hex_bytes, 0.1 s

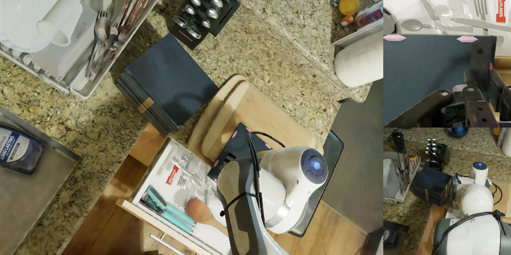R 462 886 56, 0 100 2, -83 -1 56, 17. Camera 1000, 36 92 18, 93 -36 0

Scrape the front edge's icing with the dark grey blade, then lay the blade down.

7E77DF7F97FD7FD834FFF
